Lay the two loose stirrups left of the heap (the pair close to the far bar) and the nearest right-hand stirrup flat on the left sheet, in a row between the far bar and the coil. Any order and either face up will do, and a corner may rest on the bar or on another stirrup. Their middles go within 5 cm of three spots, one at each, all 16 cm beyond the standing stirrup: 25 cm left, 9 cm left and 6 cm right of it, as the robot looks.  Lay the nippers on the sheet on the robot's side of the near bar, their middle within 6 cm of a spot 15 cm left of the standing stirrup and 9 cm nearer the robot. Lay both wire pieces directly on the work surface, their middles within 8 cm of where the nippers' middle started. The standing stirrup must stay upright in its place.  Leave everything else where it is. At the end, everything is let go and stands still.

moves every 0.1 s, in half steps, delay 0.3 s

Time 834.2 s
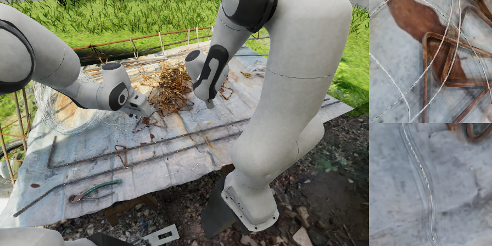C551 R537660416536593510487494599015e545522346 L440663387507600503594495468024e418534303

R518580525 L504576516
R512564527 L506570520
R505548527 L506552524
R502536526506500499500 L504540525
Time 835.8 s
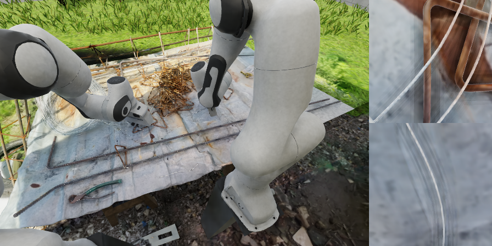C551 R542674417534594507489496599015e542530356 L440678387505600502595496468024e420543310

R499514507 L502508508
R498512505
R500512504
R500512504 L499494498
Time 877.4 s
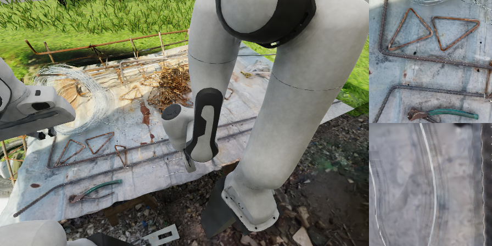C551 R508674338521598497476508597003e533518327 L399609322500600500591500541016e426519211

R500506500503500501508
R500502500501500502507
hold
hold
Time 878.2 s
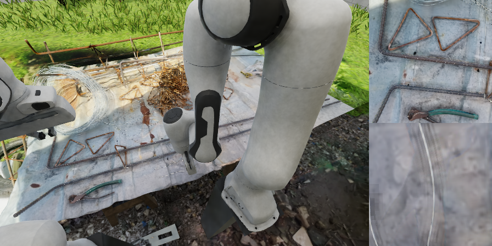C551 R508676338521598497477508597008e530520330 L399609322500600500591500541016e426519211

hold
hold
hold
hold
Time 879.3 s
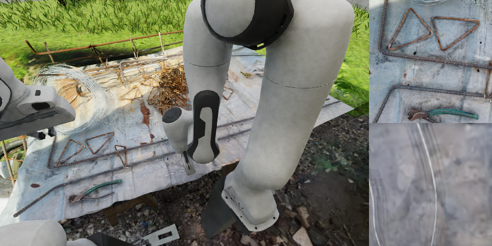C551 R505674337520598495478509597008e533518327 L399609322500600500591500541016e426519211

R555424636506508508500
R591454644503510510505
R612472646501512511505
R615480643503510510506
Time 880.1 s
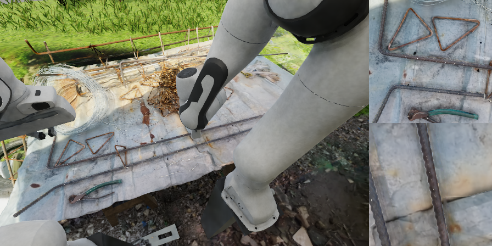C551 R518656373511599499489502599012e552512321 L399609322500600500591500541016e426519211

R594492654502510512500
R594496654502510512505
R592498655502510512500
R592500655502510512500
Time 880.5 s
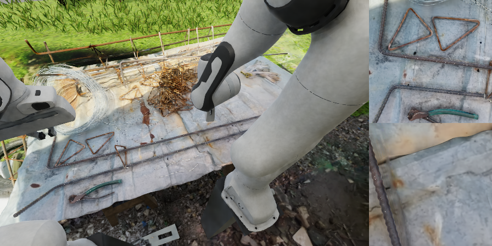C551 R533653394505600502496498600015e555513326 L399609322500600500591500541016e426519211

R592500655502510512500
R590500656500510513505
R588500657499508514505
R586500656500508516505
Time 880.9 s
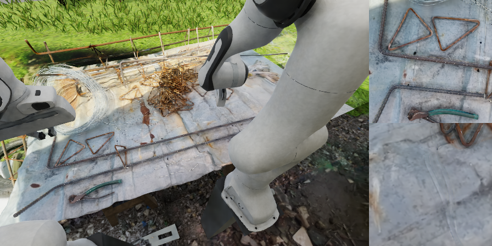C551 R548651415499600506504494600016e555516335 L399609322500600500591500541016e426519211

R581500656500508516500
R567514646500506516500
R554528635498504517500
R532544610497500515500
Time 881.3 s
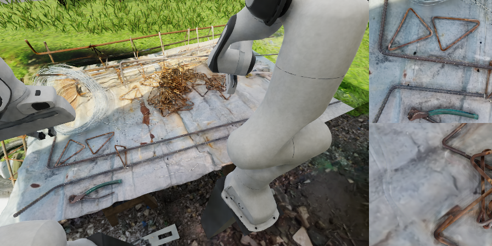C551 R564650436496599509512491599019e557522347 L399609322500600500591500541016e426519211

R517554591498498513500
R502550567497496511500
R491540550497496511500
R485522535498496510500
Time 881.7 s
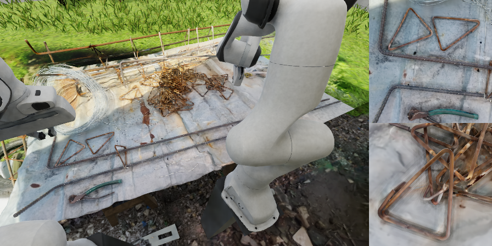C551 R574654452493599510516491598019e560529358 L399609322500600500591500541016e426519211

R484506525499496512500
R484496517499496512500
R484492513499496512500
R485490510499494512500
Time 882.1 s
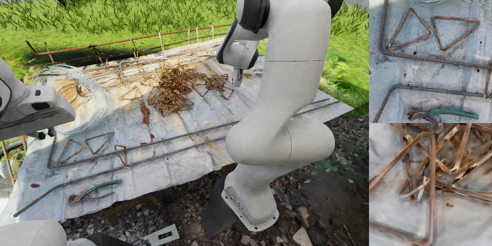C551 R575660456494599509517492598019e560534364 L399609322500600500591500541016e426519211

R484492508499494512500
R486492508498496510500
R491494505498498505500
R496498502
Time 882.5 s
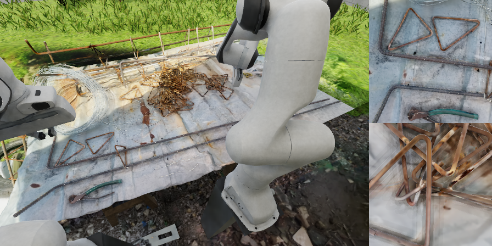C551 R574659457491599509516492598019e561535365 L399609322500600500591500541016e426519211

hold
hold
hold
R499512498501502502500
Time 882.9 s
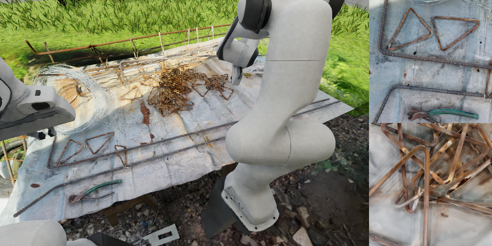C551 R573658458488599509515493599019e561535365 L399609322500600500591500541016e426519211

R497522499
R496548500498504505500
R495570503498506505500
R495580507500506504500
R495580512
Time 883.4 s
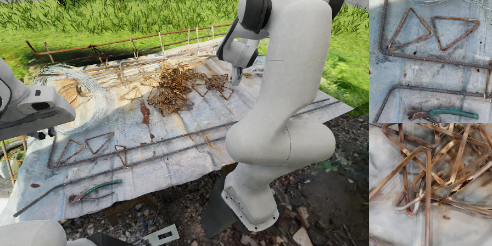C551 R572660457487599508516494599019e562536366 L399609322500600500591500541016e426519211

R499564514
R499546514
R501528515
R500518513
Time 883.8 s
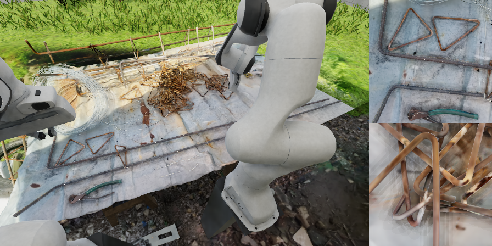C551 R570671457484598506518497598019e563541370 L399609322500600500591500541016e426519211

R502512512
R501512511
R503508510505500497494
R504508507504500495494
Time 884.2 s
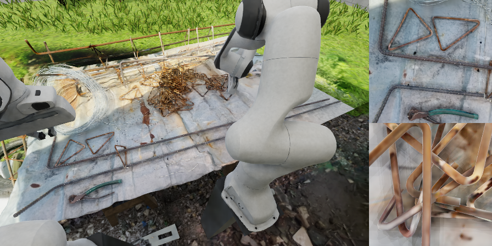C551 R570675457484598506518497598019e563544372 L399609322500600500591500541016e426519211

R504506507504500495490
R504504507
R504502507
R504502507
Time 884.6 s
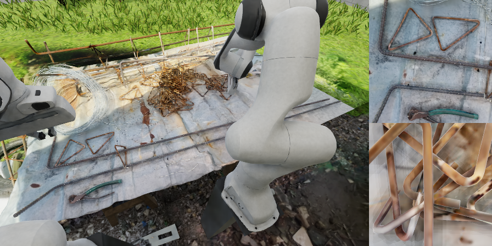C551 R570676458484598506518497598009e563545373 L399609322500600500591500541016e426519211

R503502505
R501504502
R498502501
R498502501500500500491
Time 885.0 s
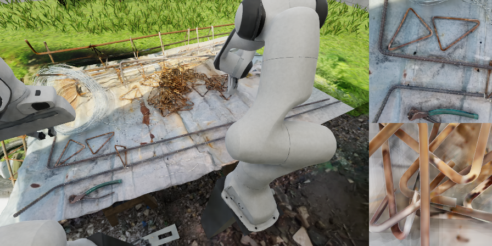C551 R570676459484598508518495598009e563545373 L399609322500600500591500541016e426519211

R498500501500500500491
R500500500500500500495
R500500500500500500495
R500500500500500500495
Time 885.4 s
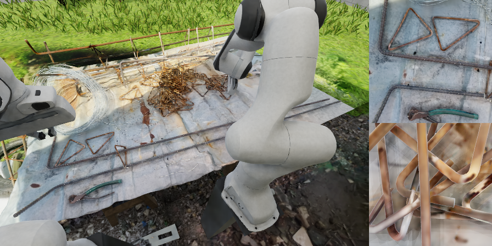C551 R570676459485599508518495598005e563545373 L399609322500600500591500541016e426519211

hold
R500486500
R500474500
R499438498
R498402496
R466378475497500499495
R434366449494500497495
R394396416491502496495
R365432391490502494495
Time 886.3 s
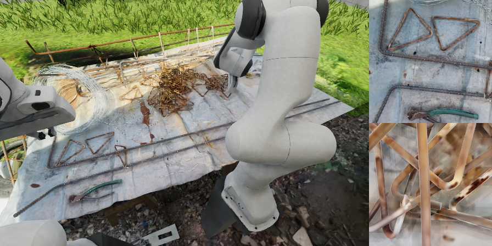C551 R570671461485598510517493598005e562543372 L399609322500600500591500541016e426519211

R353466377489502492495
R356484375491502491495
R363490380493502490495
R370488384494502489495
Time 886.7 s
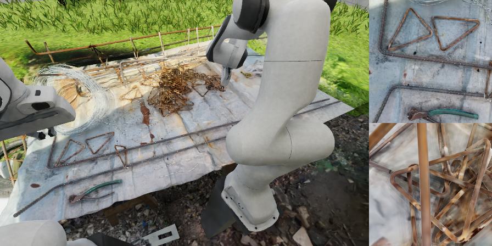C551 R551658454486599507515495599005e555533362 L399609322500600500591500541016e426519211

R373484389495502491495
R372482392495502491495
R371482394495502491495
R372482396495504491495
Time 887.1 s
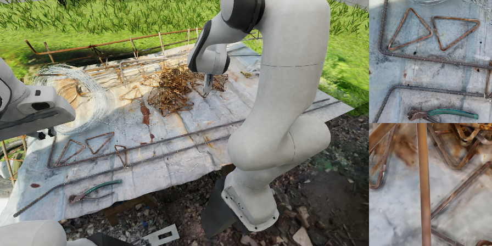C551 R530660441490599504513497599005e547529357 L399609322500600500591500541016e426519211

R371484399498504492495
R372486401498504492495
R373486402498502492495
R373488402495502491495
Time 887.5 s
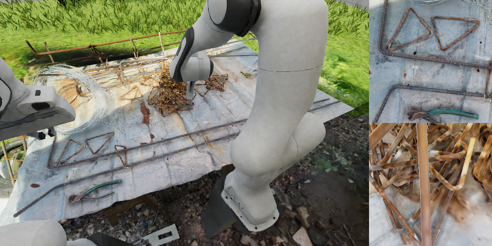C551 R504660426494600501511499599005e538527350 L399609322500600500591500541016e426519211

R371488403495502491495
R370488406493504490495
R367490412493504490495
R365494420494504489495
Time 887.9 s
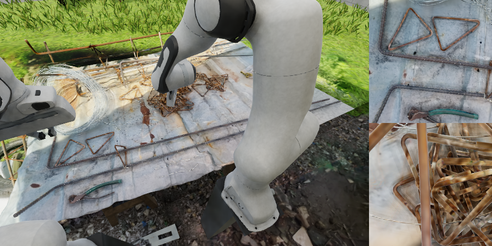C551 R482660412496600501510500600005e530527345 L399609322500600500591500541016e426519211

R366504427493502488495
R367512428493502488495
R390540443494504489495
R411566457497504490495
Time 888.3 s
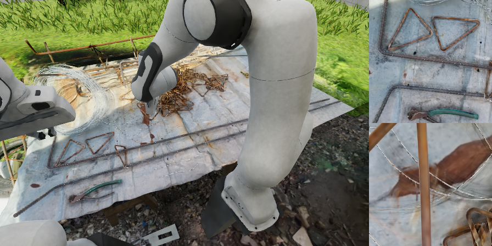C551 R460658398499600499508501600005e523529341 L399609322500600500591500541016e426519211

R446584475497504490495
R468592490498506492495
R484582500499506494495
R491570505501506497495
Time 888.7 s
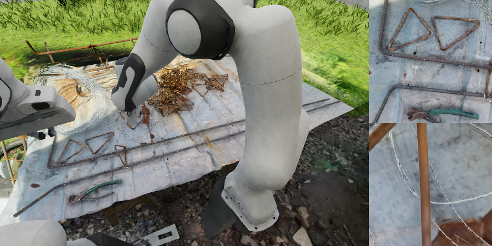C551 R445663389501600497507503600005e515533340 L399609322500600500591500541016e426519211

R496548505
R497532504
R497518504
R497508504
